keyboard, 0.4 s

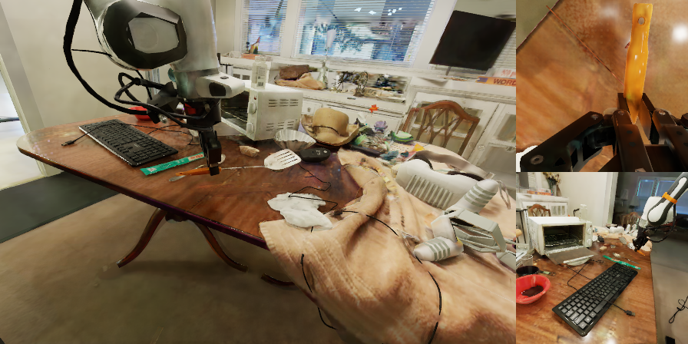R -87 238 470, 13 99 5, -40 0 92, 16. Camera 294, 4 45 89, 100 -9 0

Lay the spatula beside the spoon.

> x16
